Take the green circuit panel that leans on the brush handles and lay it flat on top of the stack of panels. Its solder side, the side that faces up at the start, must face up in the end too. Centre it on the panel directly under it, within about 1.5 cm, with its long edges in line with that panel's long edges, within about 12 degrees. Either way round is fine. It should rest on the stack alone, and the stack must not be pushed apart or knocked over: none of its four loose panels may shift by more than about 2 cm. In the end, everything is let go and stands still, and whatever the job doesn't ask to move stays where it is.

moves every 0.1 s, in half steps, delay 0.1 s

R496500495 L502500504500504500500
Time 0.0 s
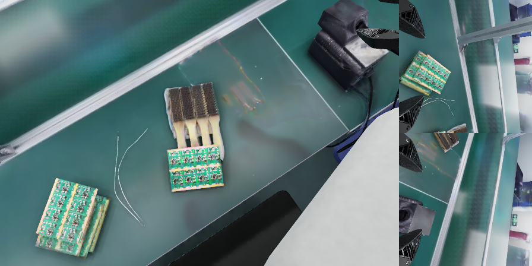C573 R582658360434559546558502581093e605648255 L429655234475558578595502530093e508616129

R493500491501498498500 L506500506499506502500
R480502479502494497500e530494473 L515500518498516503500e459468471
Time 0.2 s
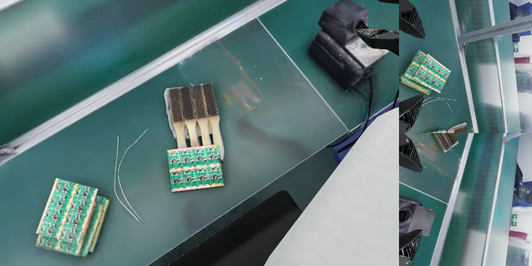C573 R582658359434559546558502581093e605648254 L430655234476558578596502528093e507616128

R469502466503490495500e540490463 L528502528497526505500e438458463
R455506446502484492489 L537508536495536509495
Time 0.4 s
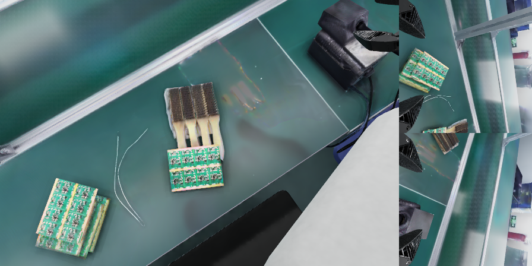C573 R579658357433559545556500583093e607648252 L431654237480557579597504522093e503613126

R444506437502482492489 L545510545494544510495
R437508430503480490476e530486446 L554512555494550510490
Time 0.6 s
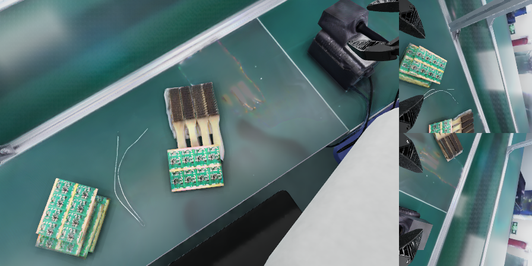C573 R574658352432560542551498586089e609647247 L435655241489558580599508509091e495610123

R433510425504480489481e541480443 L556514559494554510492
R431516420504478489468 L555518560494554510487e366484514
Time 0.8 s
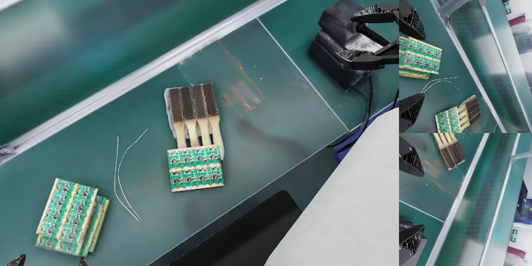C573 R568658345432562539546494589076e611646242 L441656246501560580599512490086e484609123

R428518421503478490476 L555522560495556513490e362482530
R430524422503478490466e540472456 L556528559495556513486
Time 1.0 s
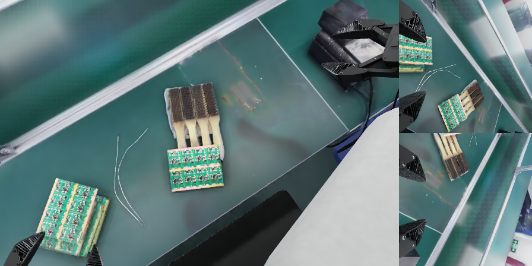C573 R561660338432564535539491592058e614644237 L446658253514562578594515471079e471608125

R430526422503478490476e555466463 L556534559493554512490
R430536417503476488470 L554540558493556512488
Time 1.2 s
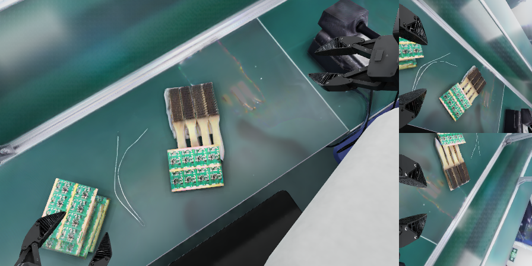C573 R554662331431565532532488594040e618641233 L452661259525564573586519453072e457606130

R429540419503478490479 L554546558495556513491
R428546418502478492481 L552550554495550513491
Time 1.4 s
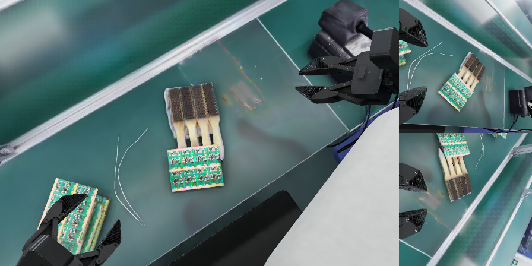C573 R547665323432568528524485596023e621639230 L457664265536566565574522437065e443603139

R457530447500486496489e543476502 L529538529495532509494
R456532449501486494494e546476516 L519538523493528508500
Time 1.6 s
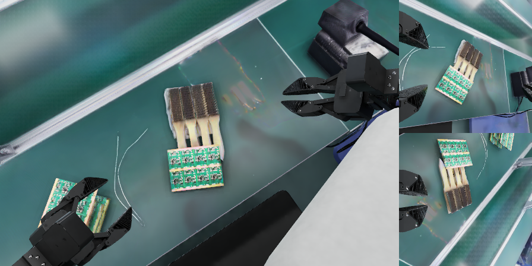C573 R540669316432569524518483597012e624637228 L462668270543568558563524426060e432600149

R474524466504490493500 L522532522494524506500
R454540445500484496500 L537544543497536510500e512600570
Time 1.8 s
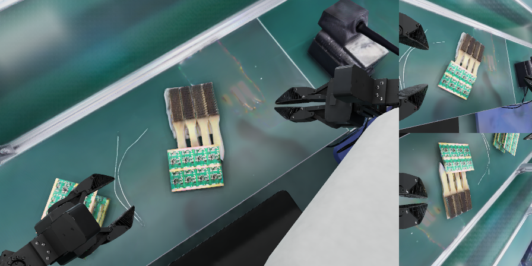C573 R537672313433570523514482597007e628635230 L464672272547571552555523420059e429602155

R444558437505482491500 L551562556497548510500
R435576422501480491500 L557568564496550507500
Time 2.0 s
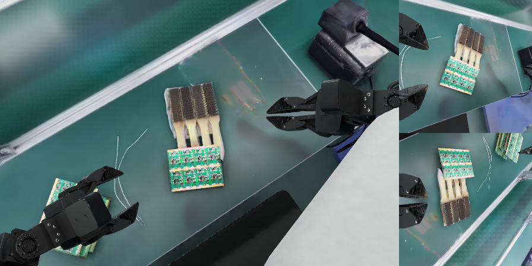C573 R533676309433571521508479597006e628634230 L467678275550575544541524412058e431611162

R435576425501480491500e503506523 L551572560495546509500
R447566441501486494500e498508522 L541564549497532505500
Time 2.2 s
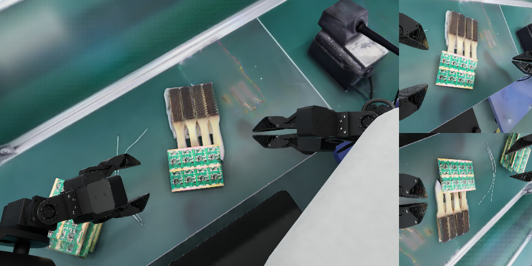C573 R526684301434574517501478598006e629635231 L472685281555577533524523406058e433621173

R457556451502490497500 L535556539498522503500
R474538469501494498500 L521538524499510502500
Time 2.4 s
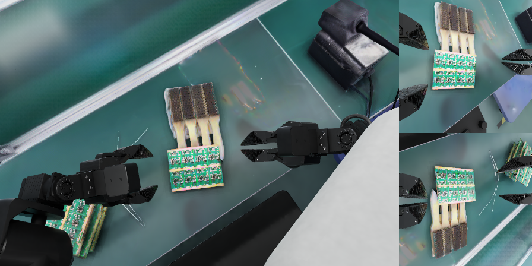C573 R521690296435575515497478597006e628636233 L476691286556578526514523404058e435626182

R485524482 L515520514
R493510496 L504510505
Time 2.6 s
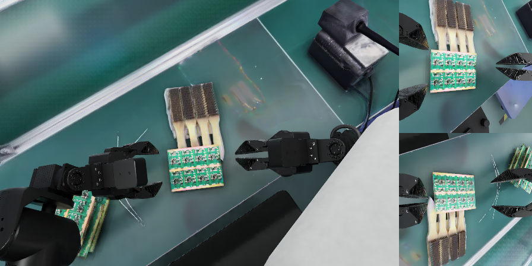C573 R519693293435575514495478597006e628636233 L478694288557579525511522403058e437628186

R497504498 L503504502
hold
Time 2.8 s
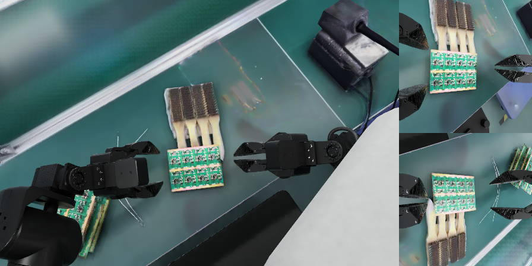C573 R519694292435575514495478597006e627636233 L478695288557579525511522403058e437628186

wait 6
R500504500 L500504500
R500506500 L500506500
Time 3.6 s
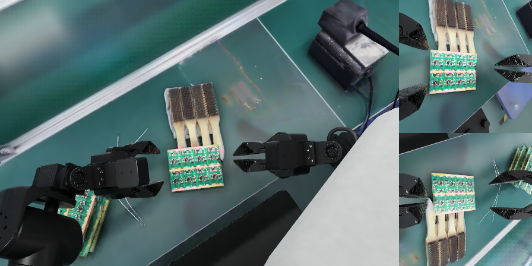C573 R518694292435575514495477597006e627636233 L478695288557579525511523403058e437629187

R496518500 L499518502
R491530499 L501528503
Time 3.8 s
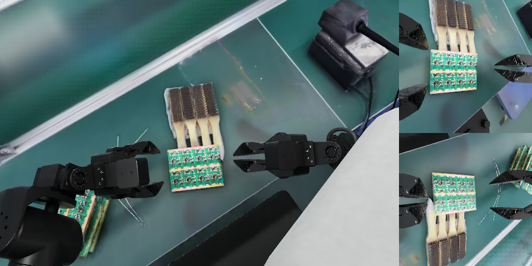C573 R518695293435575514495477597006e627636233 L478696288557579525511523403058e437629187

R488540497 L503538502
R484542495 L505542503
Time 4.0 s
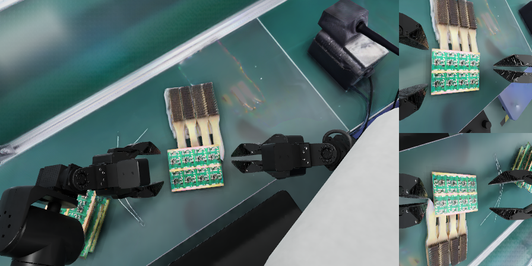C573 R517699293435575514495477597006e626637233 L478699289557579525511523403058e438630188

R486542496e492510518 L509542501
R488540497e495508520 L509538501
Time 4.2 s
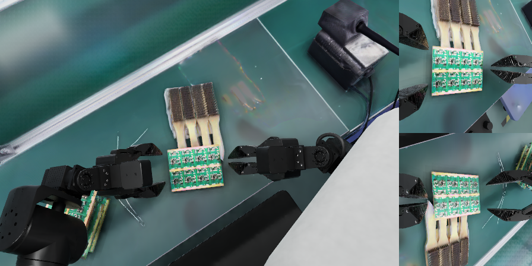C573 R516703292435575514495477597006e625638234 L479704289557579525511523403058e439631189

R496528500 L507526500
R499516497 L504518498
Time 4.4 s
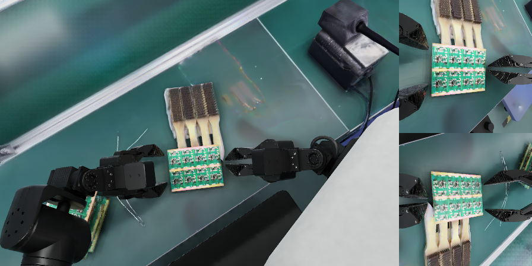C573 R515706292435575514495477597006e625639235 L480707289557579525511523403058e440632190

R494508499 L507508500
R488504497 L513502501
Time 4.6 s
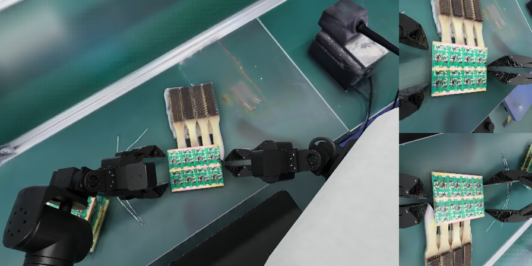C573 R514708292435575514495477597006e624639235 L480708289557579525511523403058e441632190

R485496498 L519500500
R486494496e495506516 L519498500
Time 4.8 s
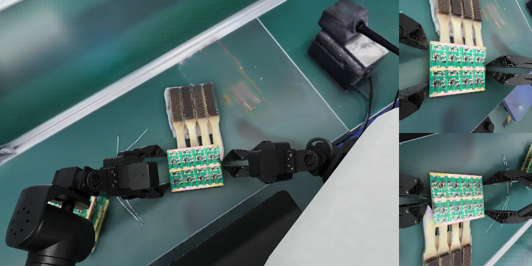C573 R513708292435575514495477597006e623639236 L481708289556579525511523403058e441632190

R488492497e499504518 L520498498
R488490497 L524496498
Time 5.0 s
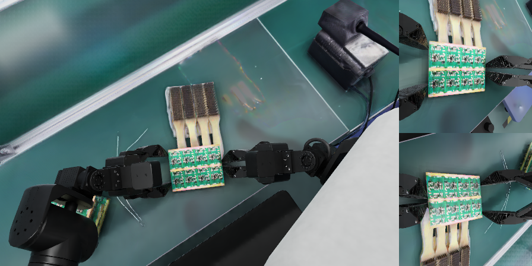C573 R513708292436575514495478597006e623640237 L482708290556579525511523403058e441633190

R488490497 L523496497
R489490498 L523496497
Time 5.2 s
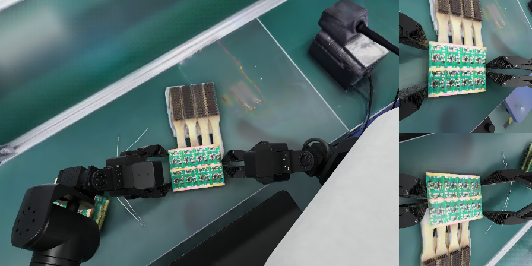C573 R513708292436576514495478597005e623640238 L482708290555580525512523403058e442633190

R489488498 L521496496501504494500
R489490498 L521496496501504494500
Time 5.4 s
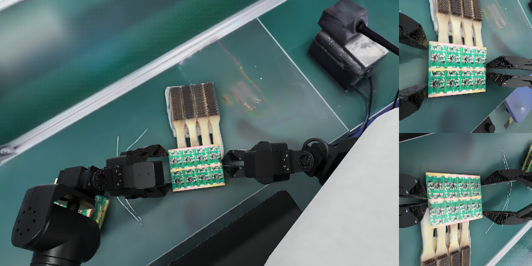C573 R513708292437576514495478597005e623640238 L482708290555580525512523403058e442633190

R488490497 L521496496
R488490497 L521496496
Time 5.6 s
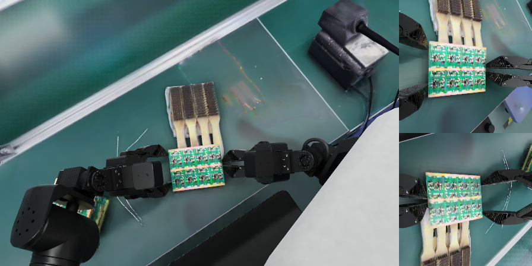C573 R513708292437576514495478597005e623640238 L482708290555579525512523403058e442633190

R489490498 L521496496
R489490498 L521496496
R488486497 L523492497
R486482496 L524490498
R484474495 L524482495
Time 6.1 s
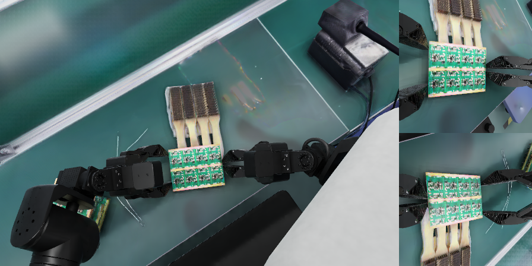C573 R513708292437576514495478597005e623640238 L482708290555579526512523403058e442633190

R481466493 L522474494
R473456491500494504500 L513464489498500496500
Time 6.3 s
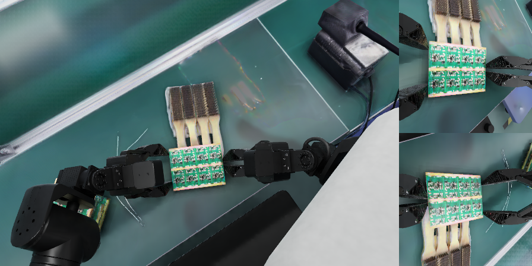C573 R513707292437577515495478597005e623640238 L482707290555579526512523403058e441633189

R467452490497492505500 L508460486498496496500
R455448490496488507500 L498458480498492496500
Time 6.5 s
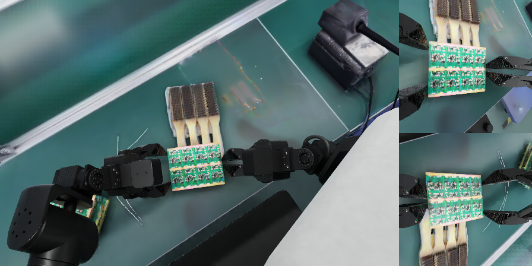C573 R512704292438577513494478597005e622641239 L481704289555580526513522403058e440632188

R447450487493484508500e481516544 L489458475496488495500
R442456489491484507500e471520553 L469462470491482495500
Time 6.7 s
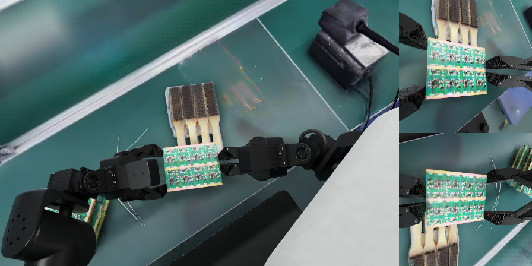C573 R507699290435576509490480598005e620642242 L481700287555579527517521404058e439630185

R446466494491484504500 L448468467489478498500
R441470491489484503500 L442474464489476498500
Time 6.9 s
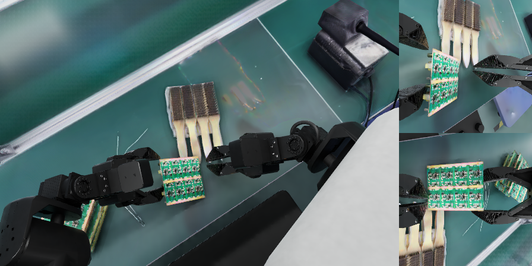C573 R502695289434575503485483597005e617644247 L478696284555579528524517405058e438628181

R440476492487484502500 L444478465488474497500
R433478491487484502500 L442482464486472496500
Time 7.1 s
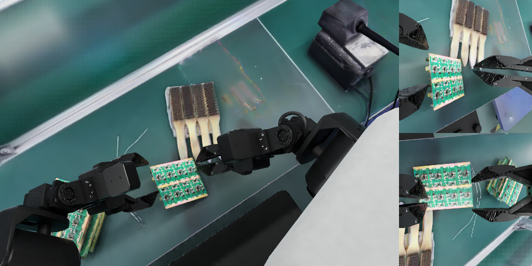C573 R496693288434575495479488597005e612646252 L472694281553580529533513406058e436626177

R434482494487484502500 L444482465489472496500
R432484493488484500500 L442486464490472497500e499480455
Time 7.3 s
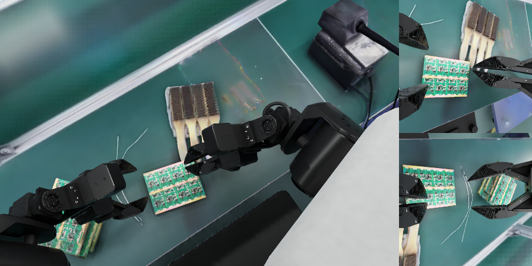C573 R490691287434574488474493596005e605648257 L467692278552580531542508410058e435623173

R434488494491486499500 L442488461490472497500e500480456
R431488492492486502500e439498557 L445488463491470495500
